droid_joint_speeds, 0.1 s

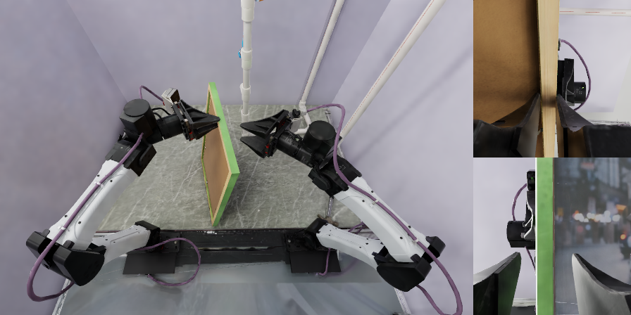R joints 38 56 62 -8 -14 90, 222 -36 421, 61 79 -4, -3 -3 -100, 52. L joints -23 65 67 -4 39 -90, 256 53 428, 47 -88 -2, 3 -1 100, 16. Camera -123 6 855, 52 -3 -86, -2 -100 2

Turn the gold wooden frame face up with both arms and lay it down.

[0.00, -0.01, -0.01, -0.02, 0.00, -0.02, 0.41, 0.00, 0.00, 0.00, 0.00, 0.00, 0.00, 1.00]
